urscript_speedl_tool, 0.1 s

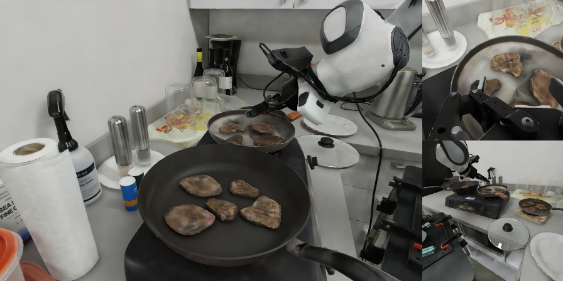R 132 249 630, -54 58 61, 76 1 65, 88. Camera 481, 0 48 88, 100 -1 0

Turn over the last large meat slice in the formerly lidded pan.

speedl(in_tool([0.034, 0.000, 0.162, 0.00, 0.00, 0.00]), a=5)
rq_move(0)
